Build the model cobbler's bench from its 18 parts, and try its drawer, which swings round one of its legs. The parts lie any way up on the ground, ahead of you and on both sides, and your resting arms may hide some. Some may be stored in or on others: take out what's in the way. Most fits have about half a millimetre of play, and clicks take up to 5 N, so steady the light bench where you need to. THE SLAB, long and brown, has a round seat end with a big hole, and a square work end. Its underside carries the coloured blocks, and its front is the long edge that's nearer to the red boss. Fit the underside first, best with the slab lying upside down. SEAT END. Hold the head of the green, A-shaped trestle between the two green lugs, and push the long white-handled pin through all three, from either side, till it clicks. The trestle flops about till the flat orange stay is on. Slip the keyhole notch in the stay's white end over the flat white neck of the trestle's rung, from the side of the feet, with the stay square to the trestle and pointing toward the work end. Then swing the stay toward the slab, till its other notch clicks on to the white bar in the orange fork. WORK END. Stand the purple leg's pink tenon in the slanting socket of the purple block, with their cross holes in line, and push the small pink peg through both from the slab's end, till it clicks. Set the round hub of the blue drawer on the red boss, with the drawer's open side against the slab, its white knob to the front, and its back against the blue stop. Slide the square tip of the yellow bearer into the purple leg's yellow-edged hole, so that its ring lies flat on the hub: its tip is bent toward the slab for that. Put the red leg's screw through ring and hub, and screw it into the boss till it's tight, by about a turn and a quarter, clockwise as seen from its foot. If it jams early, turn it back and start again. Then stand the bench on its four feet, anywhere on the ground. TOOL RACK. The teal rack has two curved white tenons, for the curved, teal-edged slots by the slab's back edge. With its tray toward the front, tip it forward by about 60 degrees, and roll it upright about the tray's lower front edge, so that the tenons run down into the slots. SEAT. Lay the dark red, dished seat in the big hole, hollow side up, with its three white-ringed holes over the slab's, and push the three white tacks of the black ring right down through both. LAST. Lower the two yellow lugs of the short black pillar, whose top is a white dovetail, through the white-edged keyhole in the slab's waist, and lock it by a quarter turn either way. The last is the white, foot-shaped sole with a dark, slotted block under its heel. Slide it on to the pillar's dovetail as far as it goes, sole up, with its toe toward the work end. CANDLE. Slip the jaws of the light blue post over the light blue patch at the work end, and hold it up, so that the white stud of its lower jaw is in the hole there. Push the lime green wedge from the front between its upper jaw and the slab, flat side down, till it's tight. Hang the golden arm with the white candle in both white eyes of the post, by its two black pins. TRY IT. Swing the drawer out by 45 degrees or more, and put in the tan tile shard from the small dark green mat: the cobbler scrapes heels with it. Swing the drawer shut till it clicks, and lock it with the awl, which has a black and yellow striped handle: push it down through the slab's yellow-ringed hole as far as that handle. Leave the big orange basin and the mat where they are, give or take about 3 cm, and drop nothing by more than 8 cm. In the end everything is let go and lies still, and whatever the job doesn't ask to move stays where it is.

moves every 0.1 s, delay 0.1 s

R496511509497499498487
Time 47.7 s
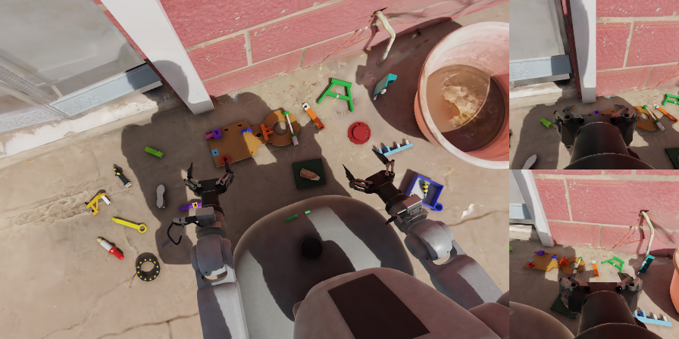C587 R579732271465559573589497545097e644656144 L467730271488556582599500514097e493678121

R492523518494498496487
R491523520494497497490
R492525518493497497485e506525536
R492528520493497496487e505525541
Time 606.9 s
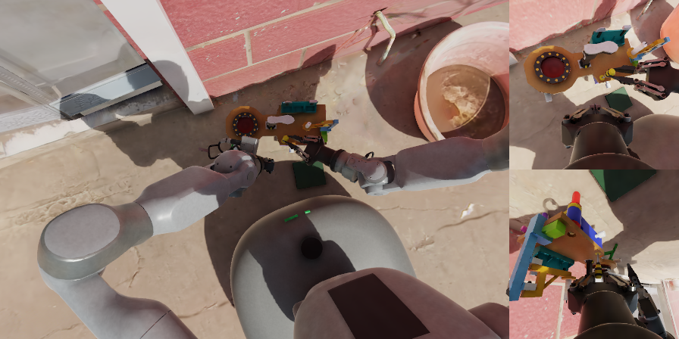C587 R525744287425551543451500413016e641639268 L513751270530594516593475475000e434617224

R499502500e503505495
Re504505495
hold
hold
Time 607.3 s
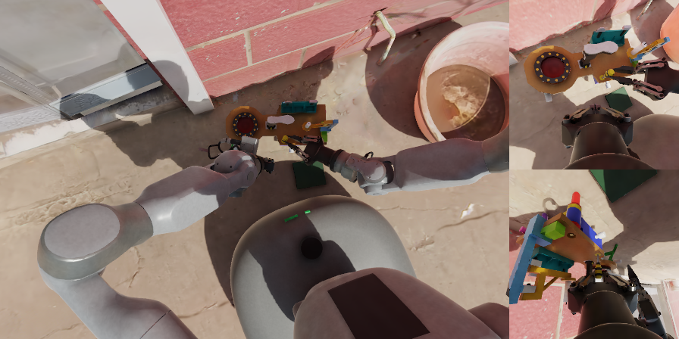C587 R525745287425551543451500413016e642640267 L513751270530594516593475475000e434617224

hold
hold
R500505500
R500509500
R500509500
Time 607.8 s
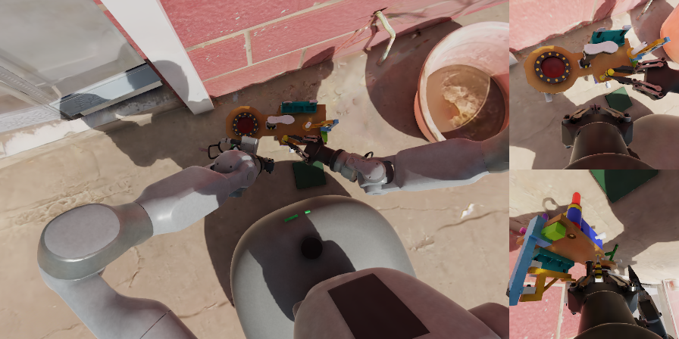C587 R525746287425551543451500413016e642641266 L513751270530594516593475475000e434617224

R499507500e502509494
R499507500e503510492
R500507501
R500505501
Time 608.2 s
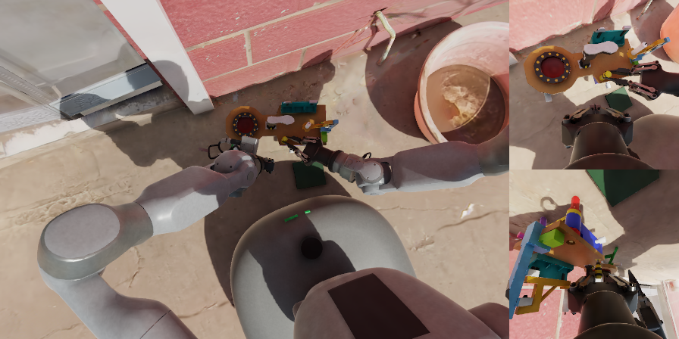C587 R525749287425551543451500413016e642644265 L513751270530594516593475475000e434617224

R500505500
R500506500
R500505500e502506495
R500502500e503505495
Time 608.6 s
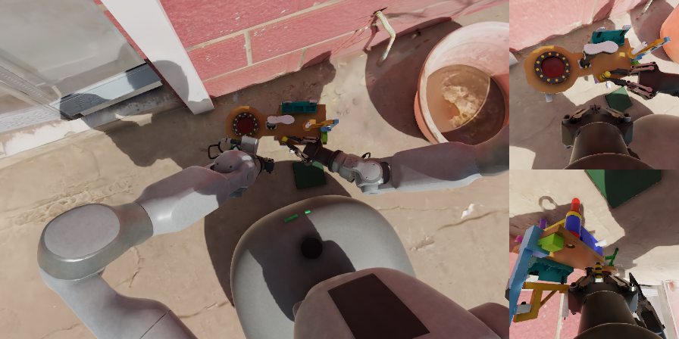C587 R525750287425551543451500413016e641645264 L513751270530594516593475475000e434617224

hold
hold
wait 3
R500501500500500500515
R500501500500500500515
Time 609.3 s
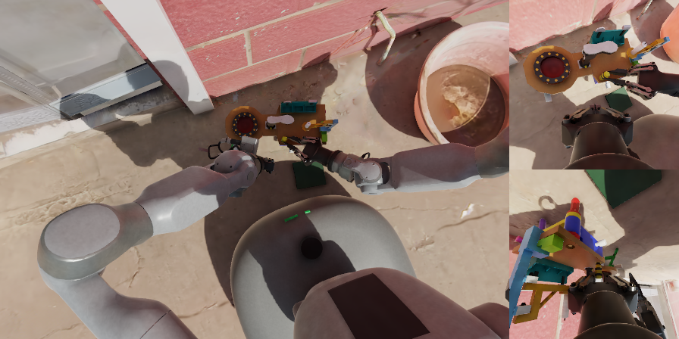C587 R525750287425551543451500413017e642646263 L513751270530594516593475475000e434617224

R500501500500500500513
R499499500500500500505
hold
hold
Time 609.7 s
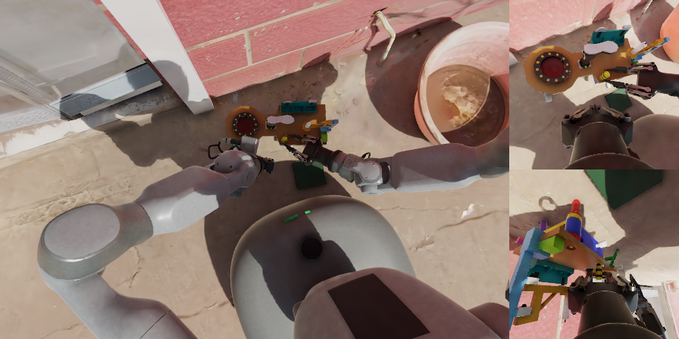C587 R525751288425551543451501413030e642645263 L513751270530594516593475475000e434617224

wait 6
R505496496
R511492493
R525486487
R534480483
R538478480e540480479
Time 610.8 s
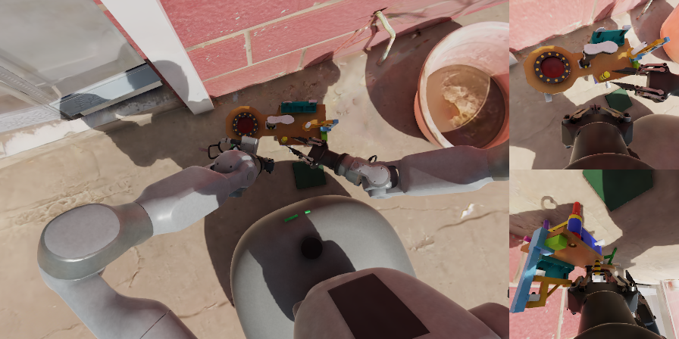C587 R531746284425550543451501413030e648642261 L513751270530594516593475475000e434617224

R538478480e540479475
R525487489
R510495498
hold
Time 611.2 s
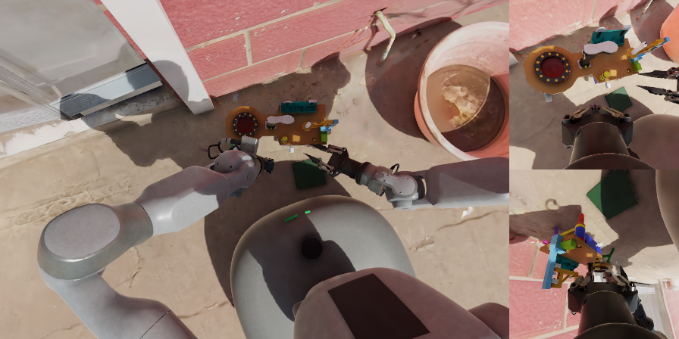C587 R542740278425551543450501413030e659635255 L513751270530594516593475475000e434617224

hold
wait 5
R508489498500500500505 L494488492500500500520
R515478496500500500505 L489475485500500500520
R520473496500501500509 L488469481500501500536
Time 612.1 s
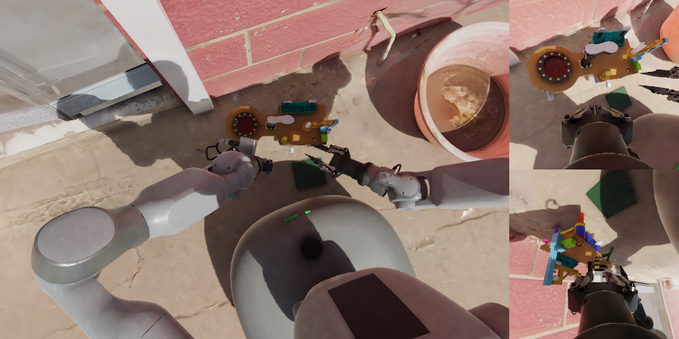C587 R544736277425551543451501413032e662633253 L511748269530594516594475475010e432615222

R520473495500501500506 L490469479500501499524
R512484497 L494482486500501500514
R505494500 L499494493e499492499
L502500497
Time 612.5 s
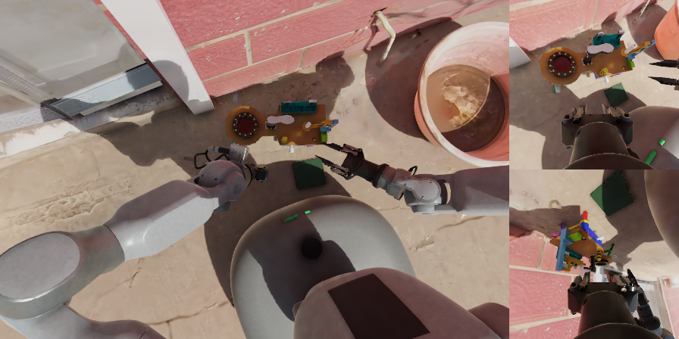C587 R549728276425551543450501413039e668626249 L507738263530594516594475475039e426608215

L502500499
L502501498
L501501498
hold
hold
